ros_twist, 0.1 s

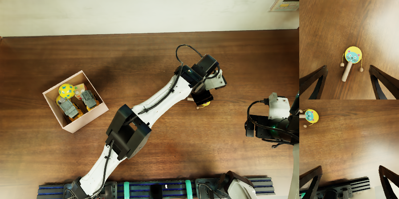R 193 -353 196, 26 -14 -96, -15 -98 10, 95. L 368 -207 91, 13 -48 -87, -96 -27 0, 73. Camera 71 25 792, 36 -1 -93, -3 -100 0

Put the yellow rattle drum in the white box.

right_twist: {linear: {x: 0.000, y: 0.000, z: 0.000}, angular: {x: 0.00, y: 0.00, z: 0.00}}
right_gripper: {position: 0.095}
left_twist: {linear: {x: 0.004, y: -0.005, z: -0.004}, angular: {x: -0.04, y: -0.04, z: -0.01}}
left_gripper: {position: 0.074}
